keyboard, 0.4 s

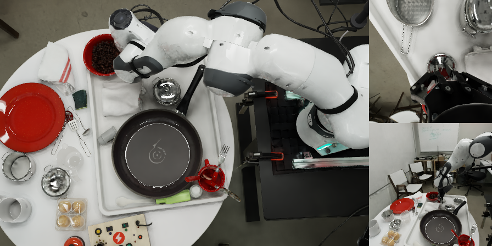R -181 1470 558, 2 100 0, -29 0 -96, 31. Camera 1497, 0 98 22, 100 0 0

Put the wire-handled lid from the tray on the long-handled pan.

> s1
